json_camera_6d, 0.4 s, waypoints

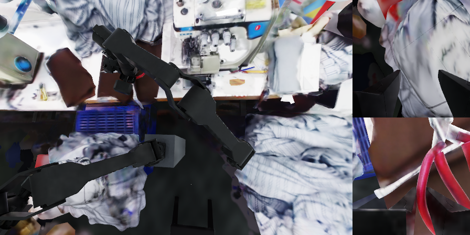R -193 -174 604, -21 10 97, 27 -95 16, 9. L -528 307 518, -18 29 94, 47 -82 34, 44. Camera 615, -13 -18 -97
{"right": {"position": [-0.193, -0.174, 0.604], "rotation": [-0.940, -0.297, -0.167, 0.272, -0.949, 0.158], "gripper": 0.009}, "left": {"position": [-0.528, 0.307, 0.518], "rotation": [-0.865, -0.502, -0.010, 0.469, -0.815, 0.339], "gripper": 0.044}}

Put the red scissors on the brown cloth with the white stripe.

{"right": {"position": [-0.203, -0.175, 0.622], "rotation": [-0.940, -0.292, -0.174, 0.266, -0.951, 0.158], "gripper": 0.000}, "left": {"position": [-0.528, 0.307, 0.518], "rotation": [-0.866, -0.500, -0.006, 0.470, -0.818, 0.332], "gripper": 0.045}}
